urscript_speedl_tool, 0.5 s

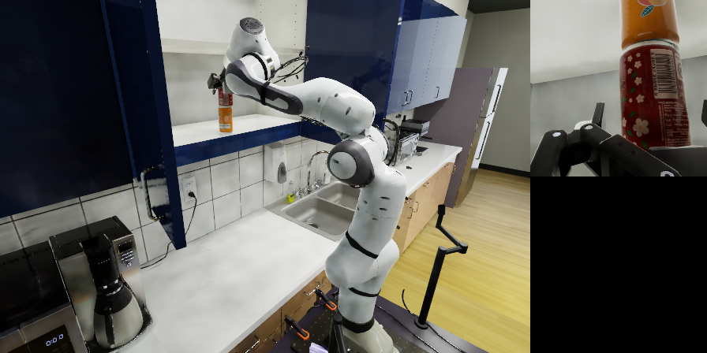R -158 83 1112, -35 58 74, -90 0 -43, 88. Camera 888, 0 37 93, 100 0 0

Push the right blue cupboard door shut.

speedl(in_tool([0.018, 0.000, -0.023, 0.00, 0.00, 0.00]), a=5)
rq_move(0)
